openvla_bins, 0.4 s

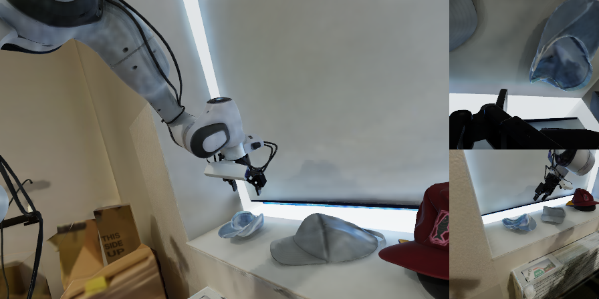R 78 147 763, 28 83 48, -83 -4 55, 87. Camera 323, -27 -96 3

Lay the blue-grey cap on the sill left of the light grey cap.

128 127 127 128 128 128 255
